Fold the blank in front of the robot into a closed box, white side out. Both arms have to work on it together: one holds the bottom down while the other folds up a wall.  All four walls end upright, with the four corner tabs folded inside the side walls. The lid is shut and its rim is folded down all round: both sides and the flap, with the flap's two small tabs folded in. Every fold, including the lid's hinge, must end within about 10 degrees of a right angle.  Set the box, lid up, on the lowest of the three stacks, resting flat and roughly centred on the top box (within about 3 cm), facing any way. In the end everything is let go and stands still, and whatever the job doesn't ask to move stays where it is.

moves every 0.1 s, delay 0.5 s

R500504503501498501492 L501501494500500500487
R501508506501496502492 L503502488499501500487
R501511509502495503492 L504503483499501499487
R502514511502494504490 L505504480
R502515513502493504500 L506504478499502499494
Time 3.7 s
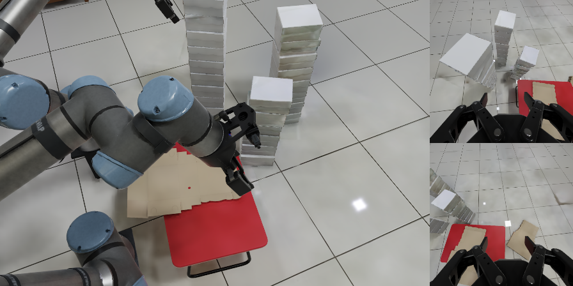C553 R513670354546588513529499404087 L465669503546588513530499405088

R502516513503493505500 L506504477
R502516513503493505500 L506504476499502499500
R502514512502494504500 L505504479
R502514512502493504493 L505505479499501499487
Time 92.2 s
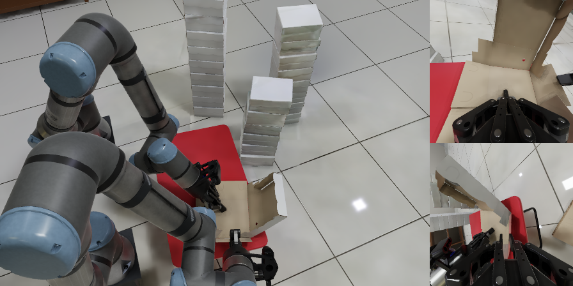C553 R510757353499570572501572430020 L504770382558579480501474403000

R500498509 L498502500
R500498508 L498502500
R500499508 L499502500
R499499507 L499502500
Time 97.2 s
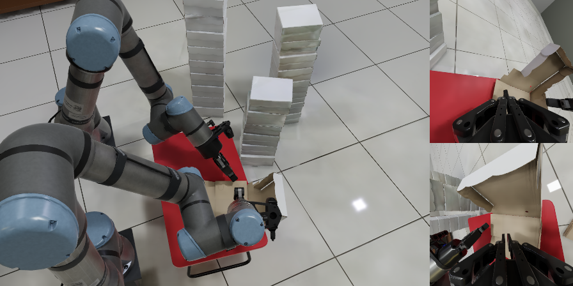C553 R514749376499581558501558419009 L514760406558570459517440422000

R502522509493500500500 L518502511492497501500
R501522508493500500500 L518502510493497501500
R501521506493500500500 L516502509493498501500
R501519506494500500500 L515501508494498501500
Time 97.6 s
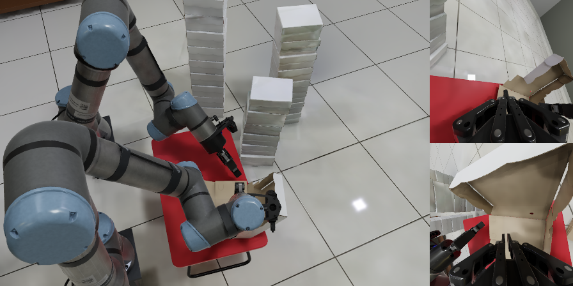C553 R515752381499585553501553415009 L517760410558568456520435426000

R500517505495500500500 L513501507494498501500
R500516505495500500500 L512501507495498501500
R500512503497500500500 L509501505496498501500
R500511502497500500494 L506501503
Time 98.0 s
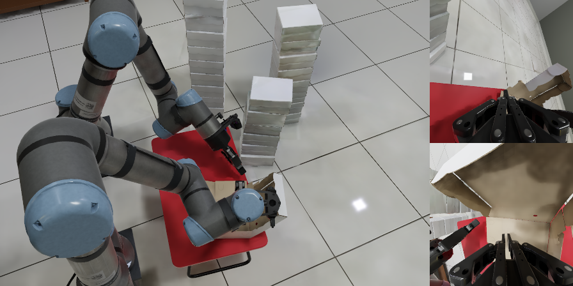C553 R515757383499588548501548412009 L522761413559566453522431431000

R500510501497500500494 L504500502
R500510500497500500494 L502500501
R500510500497500500491
R500510500497500500500
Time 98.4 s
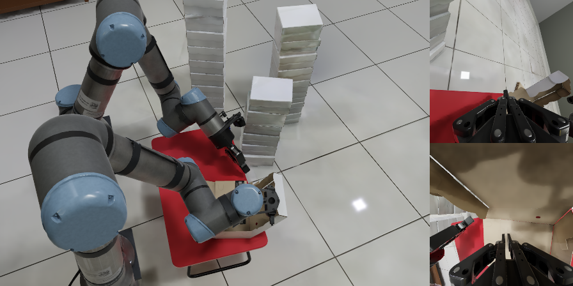C553 R515761385499590544501544410009 L525761414559564451524428435000

R500509500497500500500
R500508500
R499508500
R499507500498500500500
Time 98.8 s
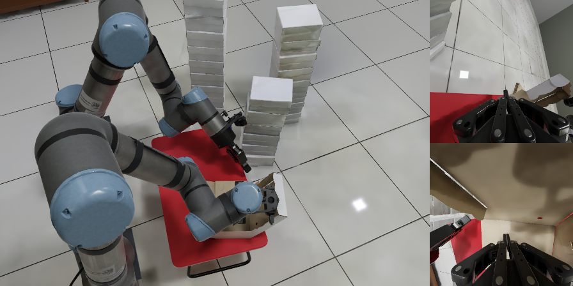C553 R515763385499591542501542409004 L526761415559563450525427436000

R499507500
R500506500498500500514
R500505500
R500505499
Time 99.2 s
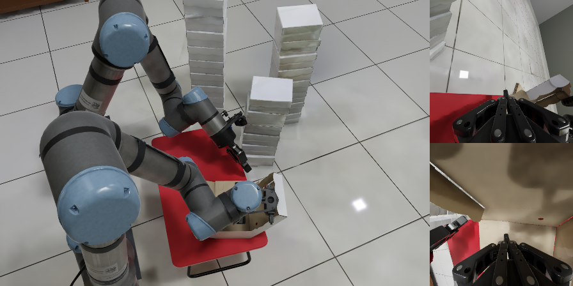C553 R515766385499592540501540408001 L526761415559563450525427437000

R500505499
R500505499499500500488
R500505499499500500486
R499505500499500500486
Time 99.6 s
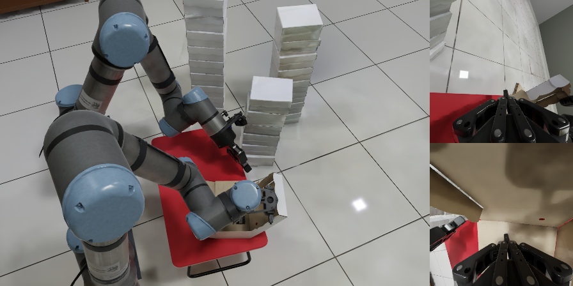C553 R515767385499592539501539408001 L526761415559563450525427437000

R499505500499500500486
R499505500
R500505500
R500504499
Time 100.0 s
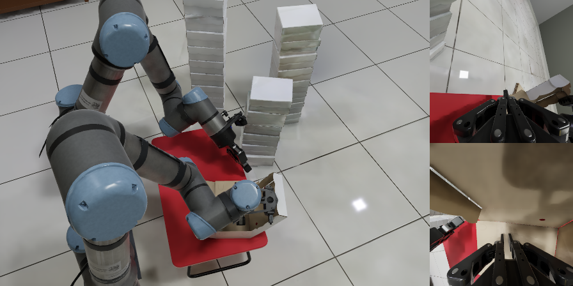C553 R515768385499593538501538407014 L526761415559563450525427437000

R500503499
R500502499
hold
hold
